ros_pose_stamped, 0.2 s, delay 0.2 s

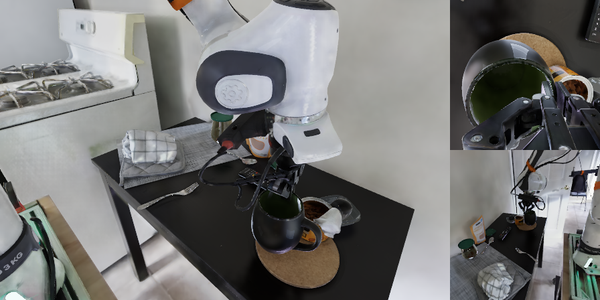R 446 -259 145, 20 2 -98, 97 14 20, 7. Camera 88 -417 480, 62 58 -53, 69 -72 1
pose: {position: {x: 0.4460, y: -0.2591, z: 0.1448}, orientation: {x: 0.653, y: 0.750, z: 0.073, w: 0.072}}
gripper: {position: 0.0069}

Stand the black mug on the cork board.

pose: {position: {x: 0.4515, y: -0.2870, z: 0.1260}, orientation: {x: 0.641, y: 0.761, z: 0.081, w: 0.066}}
gripper: {position: 0.0000}
